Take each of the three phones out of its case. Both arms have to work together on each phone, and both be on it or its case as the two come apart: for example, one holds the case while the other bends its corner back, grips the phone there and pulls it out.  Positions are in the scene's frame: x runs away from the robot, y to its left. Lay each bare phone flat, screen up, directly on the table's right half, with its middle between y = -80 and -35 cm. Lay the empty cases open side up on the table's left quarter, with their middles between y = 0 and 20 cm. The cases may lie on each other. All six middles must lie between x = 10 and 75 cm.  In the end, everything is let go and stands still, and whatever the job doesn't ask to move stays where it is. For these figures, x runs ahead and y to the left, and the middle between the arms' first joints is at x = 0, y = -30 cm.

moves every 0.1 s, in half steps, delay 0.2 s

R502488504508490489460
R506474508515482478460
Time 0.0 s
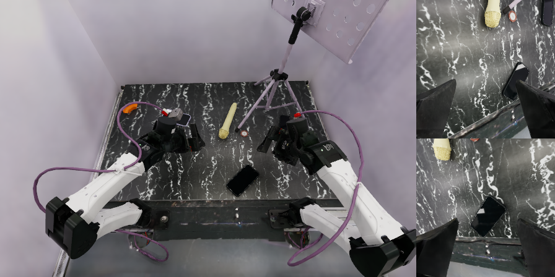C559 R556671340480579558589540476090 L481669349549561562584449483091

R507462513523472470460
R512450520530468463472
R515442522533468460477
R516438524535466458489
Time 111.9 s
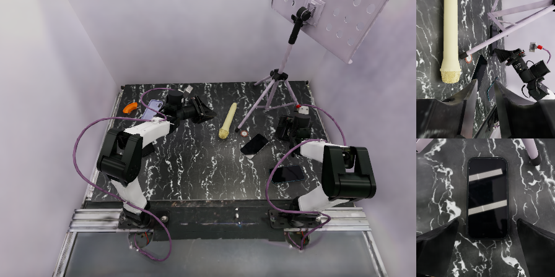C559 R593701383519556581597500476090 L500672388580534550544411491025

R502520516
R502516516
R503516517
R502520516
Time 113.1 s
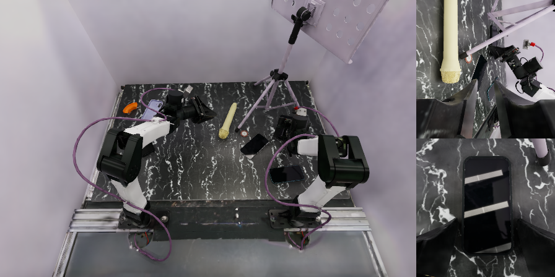C559 R594707387520555581597501476090 L500672388580534550544411491025

R500504503
R500506500
R499506499
R500506497
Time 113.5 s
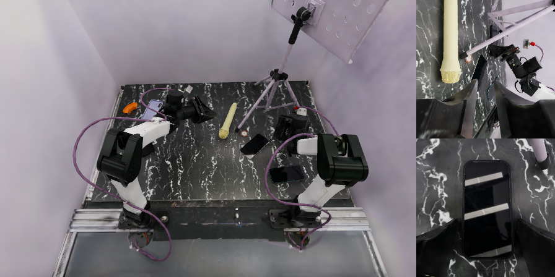C559 R595707388520553582597501476090 L500672388580534550544411491025

R498506496
R498506496
R498506496
R498506496
R498506496
R498504496
R498504496
R498504496
R498504496
R498504496
R498504496
R498504496
R498504496
R498504496
R498504496
R498504496497502500460
R500504497497502500460
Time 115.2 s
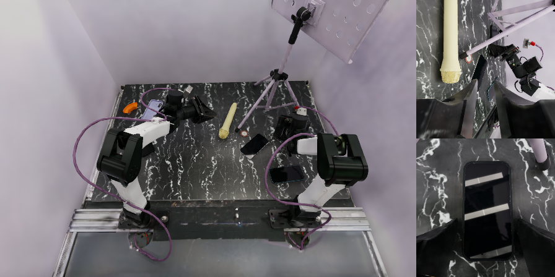C559 R595707388520553582597501476090 L500672388580534550544411491025

R498504496497500500460
R500504497499500501460
R500504497499500501460
R500504497499500501460
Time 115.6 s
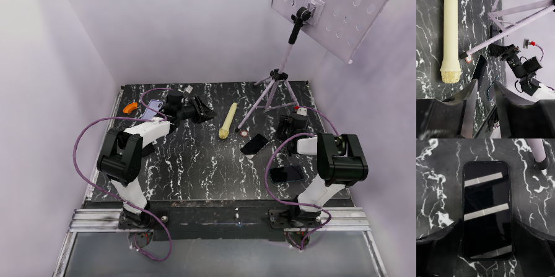C559 R595707388521553582597501475075 L500672388580534550544411491025

R495488482
R491472466
R480460442500498500490
R473454424501496499490
R475452443508496497490
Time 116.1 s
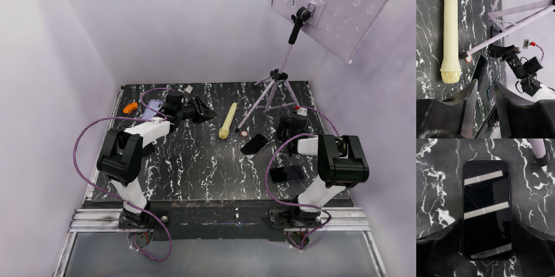C559 R594707385520556580597501475075 L500672388580534550544411491025

R462444461513488498490
R453436477518482498490
R453436488518482498490
R438430496521474501490
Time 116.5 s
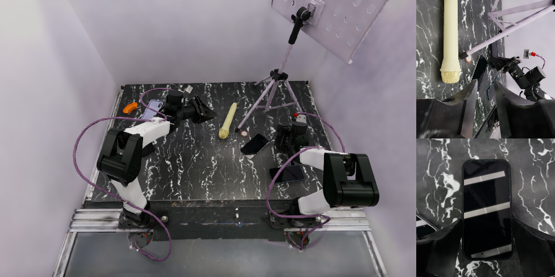C559 R589706373516562577598501478075 L500672388580534550544411491025

R429432504520468502490
R428438506520466502490
R421436507520462502490
R417432509520460502490
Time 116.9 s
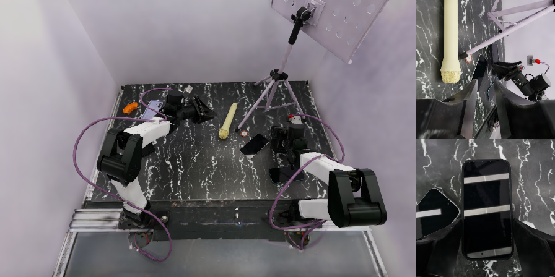C559 R580701368506563578599504490075 L500672388580534550544411491025

R421430510521460501490
R417422514524458504490
R411412520526458505490
R416408527528460505490
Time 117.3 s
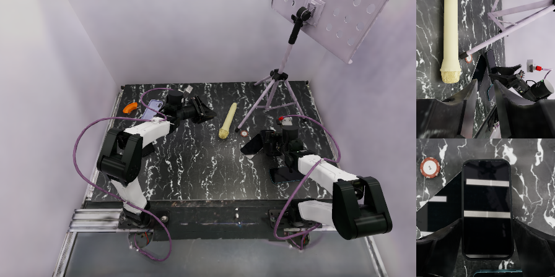C559 R568700363491566575600507507075 L500672388580534550544411491025

R409402529531458508490 L498494479496500493500
R406404526530456509490 L496490458490502485500
R411408523530460509490 L495488445487502479500
R406406523529456511490 L493476429482504472500
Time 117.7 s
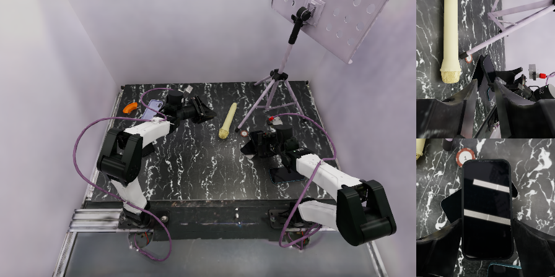C559 R557697361476567571597510524075 L500673388580534550544410491025

R403404520530456512490 L494454425485504466500
R407406522529458511490 L496442429489504465500
R400408520529456514490 L494444428488504463500
R403414518526456514490 L494448431488504463500
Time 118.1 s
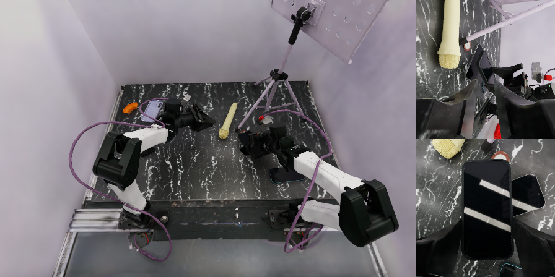C559 R545692358461566565590513541075 L499675379582533547536407501025

R407420516526458514490 L494456431488504466500
R427426521527468512490 L495460448490504473500
R434426523527472512490 L496458455492504476500
R440428525527474512490 L498460459495506479500
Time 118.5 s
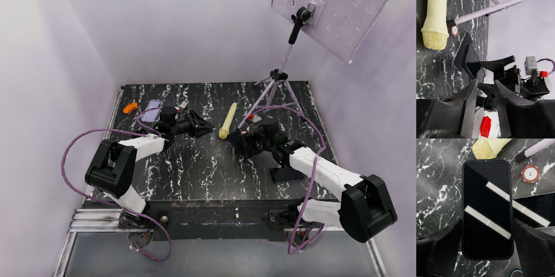C559 R534688356448565556581516556075 L498672371586525545524403508025

R440426525527476512490 L498468456494506480500
R441426527529476514490 L496472458494506483500
R447430527529478514490 L498474462494504483500
R451432528529480514490 L496476463495504485500
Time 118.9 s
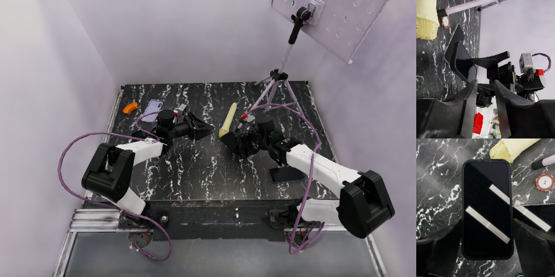C559 R528686355443565551576518562075 L497670367588520544517402511025

R454432528529482514490 L498476465497504486500
R452430526527482515490 L496476466497504486500
R451430528527482515490 L498476468498504487500
R455430529527484515490 L497478469497504489500
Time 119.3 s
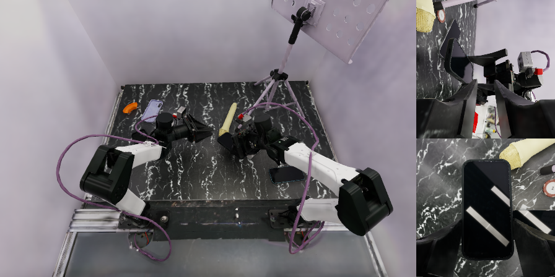C559 R525685354440565547573519566075 L497669365588517544513402513025

R462434530529486514490 L498480473498504490500
R468436530529488514490 L498482476498504493500
R470438532529488514490 L500484477500504494500
R470436532529490514490 L500486477500506494500
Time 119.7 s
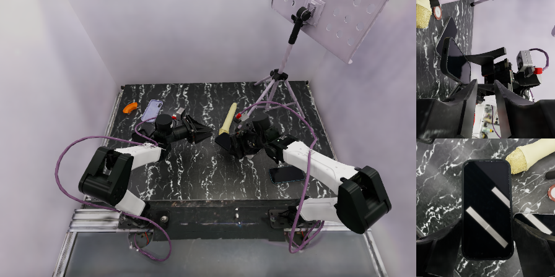C559 R523684354438565545570520568075 L497668364588515544510402514025

R470436532529490514490 L500486477500506494500
R472440532529492514490 L500488480500504494500
R477450527524494512490 L500492489
R482460522520496511490 L500496494
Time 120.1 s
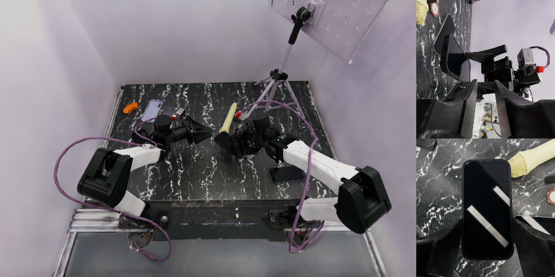C559 R522682354437563545569518570075 L496667362589514543509401514025

R486468517516498510490
R490472513513500507490
R495480509509500505490 L500504500
R499490504 L501504501
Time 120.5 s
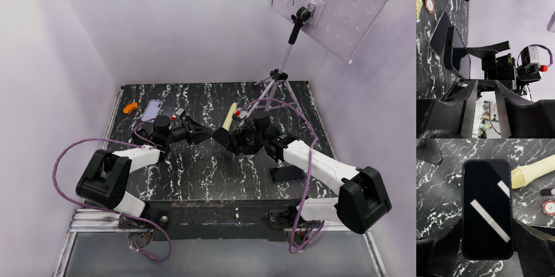C559 R520678356433557548566515573075 L496666361590512542507401514025

L501504501
R503504500
R503506500
R503506500
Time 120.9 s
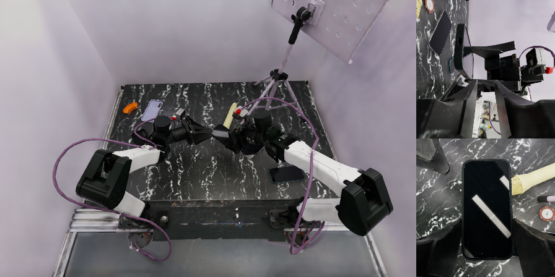C559 R519676357432554550565514574075 L496666361590512542507401514025

R503506500 L500504503
R503506500
R503506500
R503506500
R501506499
R501506499
R501506499
R501506499
R501506499
R501504499 L507506504500500503500
R501506499 L513506507503498503500
R501506499 L517506508504498504500
R500506497 L516504512507498504500
R501504499 L510498515509498503500
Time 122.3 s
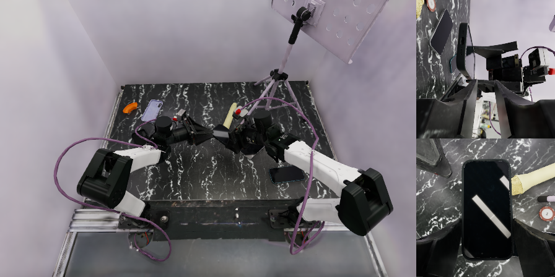C559 R519676357432554550565514574075 L498667360590514542508401515025

L506496517509498503500
L505496515510498501500
L505490515511498500500
L505488513510498498500
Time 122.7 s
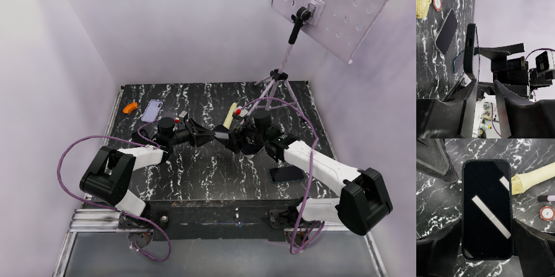C559 R519676357432554549565514574075 L499670360590516542510402517025

L503484511510498498500
L503482511510498498500
L502484510508498500500
L502484510508500500500
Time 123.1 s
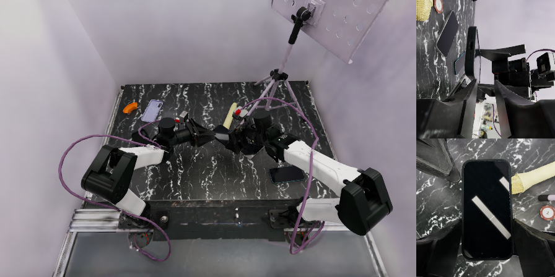C559 R519676357432555549565514574075 L499671361589516542510402516025

L503486508507500498500
L502486507507500498500
L502492504
L500496503
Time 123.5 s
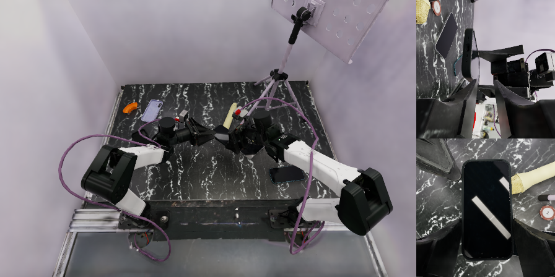C559 R519676357432555549565514574075 L499670362589515543510401513025

hold
hold
hold
hold
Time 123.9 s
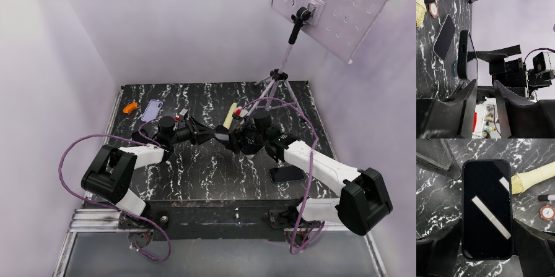C559 R519676357432555549565514574075 L500669362589513543509401512025

hold
L500508500
L499514499
L499516499
L498518496
L497520492
L496526490
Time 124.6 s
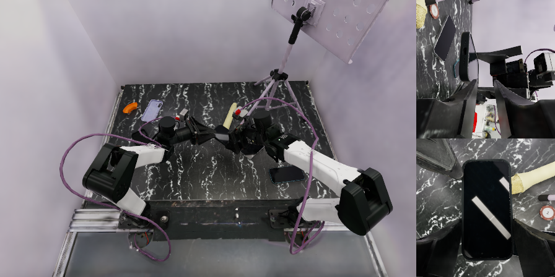C559 R519676357432555549565514574075 L500670363589513543509401511025

L494532489
L495536487
L495538487494500503500
L495538487494500503500
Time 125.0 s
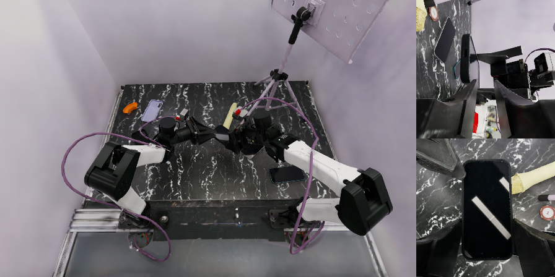C559 R519676357432555549566514574075 L500671363589512543508401509025

L495536487493500502500
L494536486492500503500
R497496500 L494532486492500503500
R497494500 L494530486490500504500
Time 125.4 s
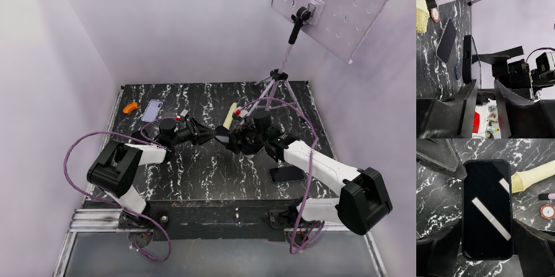C559 R519677357433555549566515574075 L500672363590510543508401508025

R497494500 L494532486490500504500
R499494501 L494532486490500504500
R499494501 L494528486490500504500
R499494504 L496524490490500504500
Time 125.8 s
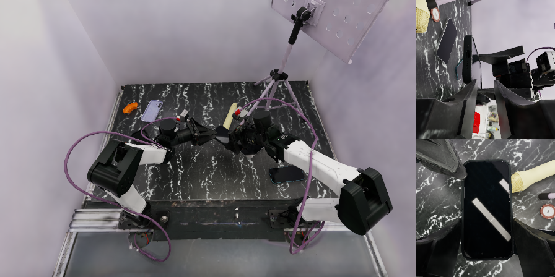C559 R519677357433556549566515574075 L500672363590510543508401508025

R497492506 L500500500500500500500
R496490507 L500500500
R496490507
R497492509
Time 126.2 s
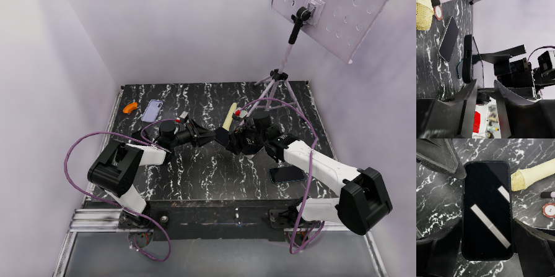C559 R519678356433557548565516574075 L500674362589511543508401508025

R500492508 L500496500
R499492507 L499492499
R499492507 L499482499
R497492506 L500472500
R499492507 L500468500
R497492506 L500464500
R499496504 L501468499
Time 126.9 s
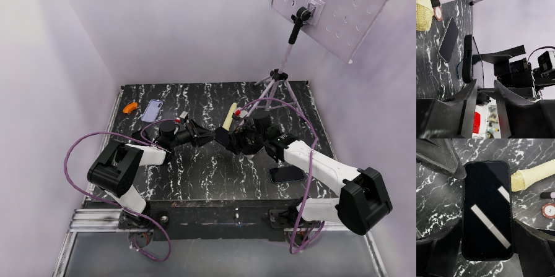C559 R519677356432556548565515574075 L499673362589511544508401508025

L503470500
L503472500
L504472501
L504472501
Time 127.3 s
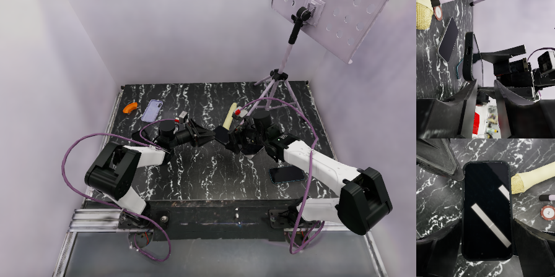C559 R519677357432555549565515574075 L499673362589512545509401509025

L504468501
R501502496 L504468501506504497500
R501504496 L503470500506504497500
R503506491 L503480497506504497500
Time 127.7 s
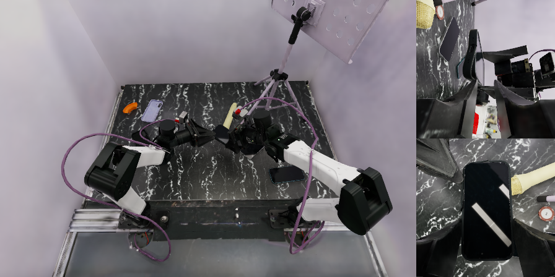C559 R519676358432554550566514574075 L499672362589513544509401511025

R504510490494500497490 L501490499
R505512489493500496490 L501490501
R505516489493500496490 L500490503
R507516490491500495490 L499492504
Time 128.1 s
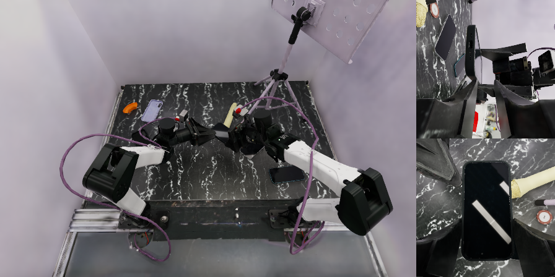C559 R518674359431552551566513574075 L500670362590512543509401510025

R507516490491500495490 L499492504
R507516490493500496490 L502492504
R503510494 L502492504
R500506497 L500494503
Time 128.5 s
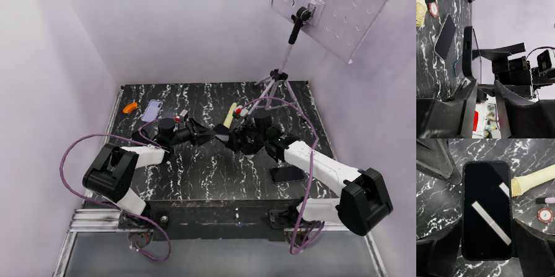C559 R519675358432553550566514574075 L500670361590512542509401510025

R500504497
hold
hold
hold
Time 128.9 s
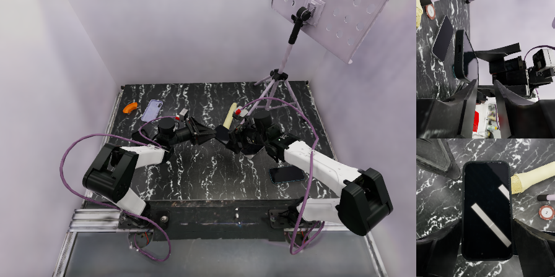C559 R519676357433555550566514574075 L500669362590510543508401508025

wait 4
L500510500
L500516500
L500522500
L500524500
L498532496494498503500
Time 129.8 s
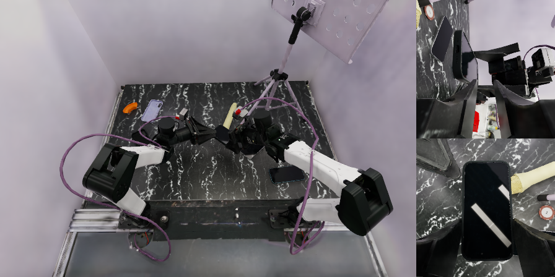C559 R519676357433555550566514574075 L500668362590509543507400506025

L497538494492498503500
L496544493492498503500
L496550493492498503500
L497552494492498503500
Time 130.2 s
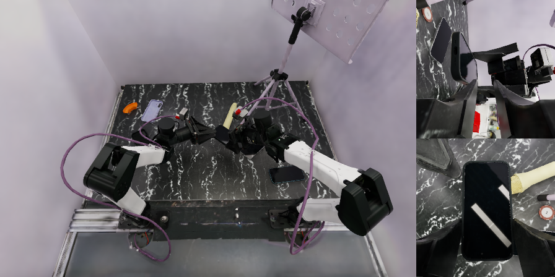C559 R519676357433555550566514574075 L500668362590508543507400505025

L496550496492498503500
L497546497492498503500
L496540496493498502500
L497538494492498503500
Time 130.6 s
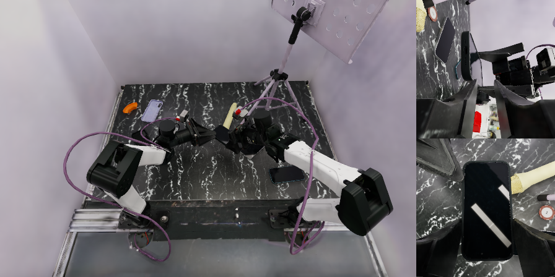C559 R519676357433555550566514574075 L500671362590508543507400505025

L496538493490498504500
L496538493487498505500
L496538493487498505500
L496538493487498505500
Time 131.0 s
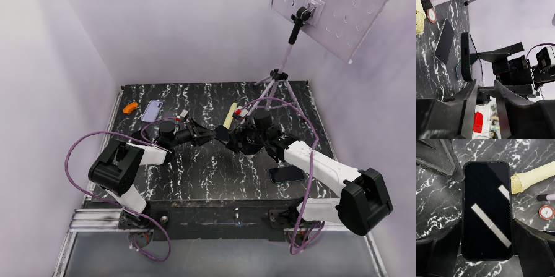C559 R519676357433555550566514574075 L500671362590507543506400503025

L496536496487498505500
R499498501 L497528497490498504500
R499494504 L500500500500500500500
R496492504 L500500500
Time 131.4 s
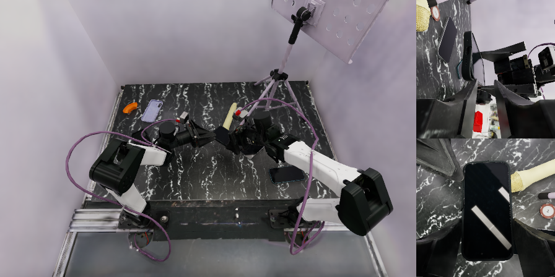C559 R519677357433556549566514574075 L500674361590508543507400505025

R497492506
R496492504
R497492506
R496492504
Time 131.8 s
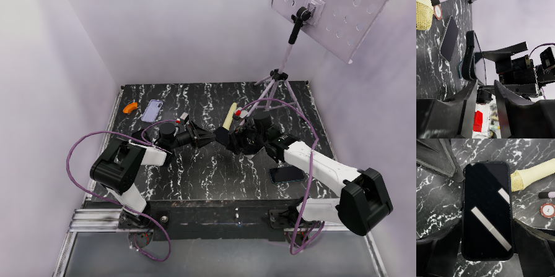C559 R520677357433556549566514574075 L500675361590508543507400505025

R496492504 L501500501
R496492504 L503502503
R496492504 L501506501
R496492504 L501508501
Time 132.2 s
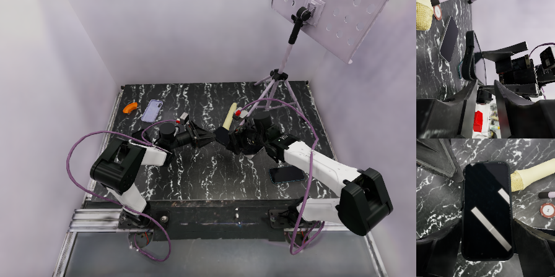C559 R520677357433556549566514574075 L500675361590508543507400505025

R496492504 L500506500
R494492503 L500504500
R494490503
R494490503
